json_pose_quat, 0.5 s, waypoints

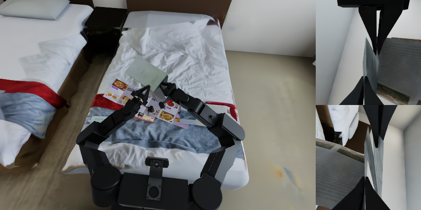R 516 25 466, 59 81 0, -27 20 94, 1. L 486 86 463, 74 -53 41, 34 -23 -91, 1. Camera -101 -2 1152, 57 3 -82, 9 -100 3
{"right": {"position": [0.516, 0.025, 0.466], "rotation": [0.332, 0.104, 0.699, 0.625], "gripper": 0.001}, "left": {"position": [0.486, 0.086, 0.463], "rotation": [0.387, -0.247, 0.485, -0.744], "gripper": 0.001}}

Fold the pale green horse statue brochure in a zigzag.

{"right": {"position": [0.514, 0.023, 0.464], "rotation": [0.333, 0.103, 0.700, 0.624], "gripper": 0.000}, "left": {"position": [0.485, 0.085, 0.461], "rotation": [0.386, -0.245, 0.487, -0.744], "gripper": 0.020}}
